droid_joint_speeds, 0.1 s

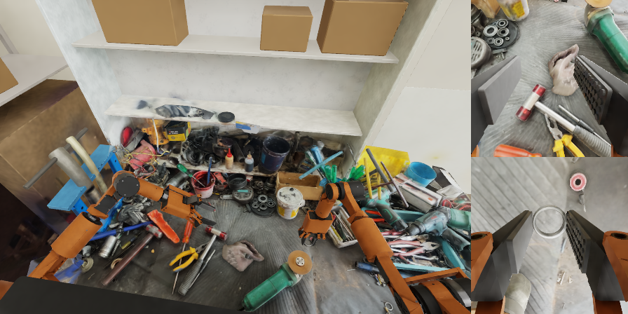R joints 140 -88 -113 -42 18 89 9, 508 -225 53, -1 0 -100, 7 -100 0, 32. L joints -100 -78 116 -108 -46 78 43, 470 152 222, 18 -68 -71, -97 -25 0, 51. Torso joints 408. Base. Head 8 44. Camera 55 10 927, 71 10 -69, 14 -99 0

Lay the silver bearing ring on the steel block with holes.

[0.11, 0.05, 0.09, -0.68, 0.00, 0.76, 0.14, 1.00, -0.02, -0.12, 0.10, 0.05, 0.13, -0.03, -0.07, 0.28, 0.000, 0.000, 0.000, 0.00, 0.00, 0.00]
